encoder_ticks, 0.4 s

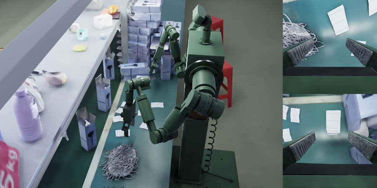R joints 123 -87 72 134 16 -145 -150, 323 -420 154, 32 3 -95, 1 -100 -3, 85. L joints -113 -103 140 -105 -13 124 -47, 383 162 73, 4 -9 -100, -20 -98 8, 85. Camera 118 1552 1304, 11 -82 -56, -99 -14 0
3447,1060,2869,3573,2231,397,342,85,766,877,3638,849,1898,3454,1510,85

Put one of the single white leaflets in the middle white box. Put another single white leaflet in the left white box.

3447,1060,2869,3573,2231,397,342,85,746,756,3842,1071,1857,3347,1361,85
